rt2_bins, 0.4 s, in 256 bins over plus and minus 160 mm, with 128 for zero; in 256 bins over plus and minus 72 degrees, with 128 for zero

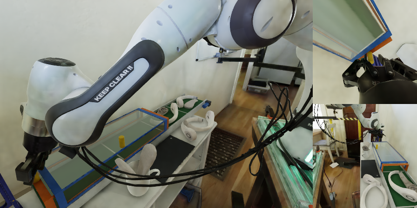R 760 404 146, 36 21 -91, -47 88 2, 50. Camera 318 571 514, 33 -85 -42, -93 -36 0

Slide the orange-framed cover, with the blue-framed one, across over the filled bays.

0 129 127 128 128 128 129 240
